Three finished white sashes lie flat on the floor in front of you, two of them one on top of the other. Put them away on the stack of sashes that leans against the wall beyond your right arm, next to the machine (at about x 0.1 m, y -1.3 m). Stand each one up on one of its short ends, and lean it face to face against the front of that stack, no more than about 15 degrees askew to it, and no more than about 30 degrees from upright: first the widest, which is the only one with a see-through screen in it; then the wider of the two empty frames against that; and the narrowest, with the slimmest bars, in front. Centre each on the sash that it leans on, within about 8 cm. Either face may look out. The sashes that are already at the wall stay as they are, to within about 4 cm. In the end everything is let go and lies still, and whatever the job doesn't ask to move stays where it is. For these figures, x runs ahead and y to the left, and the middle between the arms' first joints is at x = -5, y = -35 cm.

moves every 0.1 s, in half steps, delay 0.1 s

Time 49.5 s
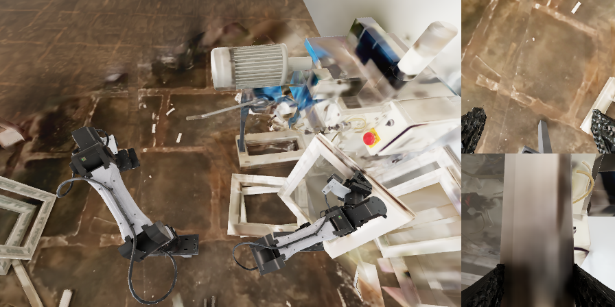C559 R624679332542520588512402516057 L405671338480590539590501543094

R549564440500526517490
R559552442504526516490
R568542443507524512490
R591526449510520509490
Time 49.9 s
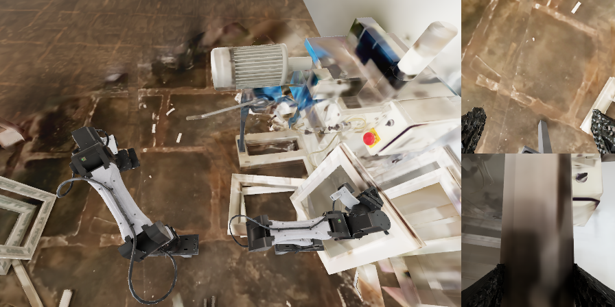C559 R635682318564522573518402513057 L405671338480590539590501543094

R611512454513516501490
R624516477513504499490
R629518494514496497490
R627518516513486495490
